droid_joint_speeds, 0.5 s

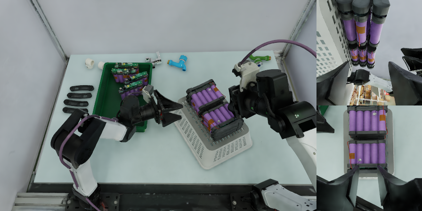R joints 20 60 75 -55 -5 -4, 248 -199 299, 70 35 -63, 45 -89 0, 31. L joints -30 105 40 58 39 -89, 306 -19 167, 37 -92 -9, 8 -6 99, 67. Camera -177 4 963, 54 6 -84, 2 -100 -6

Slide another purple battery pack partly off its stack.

[0.00, 0.00, 0.00, 0.00, 0.00, 0.00, 0.66, 0.00, 0.00, -0.01, 0.01, 0.00, 0.01, 0.23]
